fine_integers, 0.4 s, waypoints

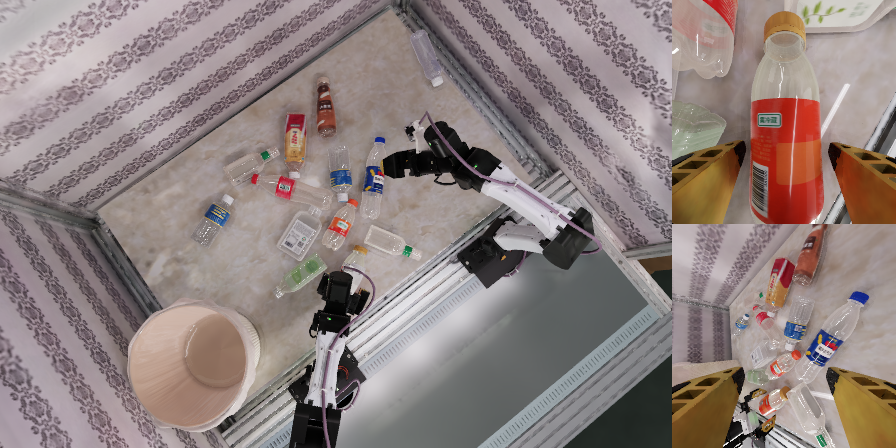R 328 -174 208, 56 49 -67, -15 -73 -67, 79. L 161 102 36, 22 -41 -89, -88 -48 0, 81. Camera 148 148 1368, 12 -9 -99, -61 -80 0
32833,-17360,20832,-23514,4535,-6553,7894,16135,10158,3584,24348,-14496,6015,8069

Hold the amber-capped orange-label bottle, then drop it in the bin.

32909,-17365,20817,-23551,4514,-6688,7944,16075,10424,2933,24601,-14298,5866,7972
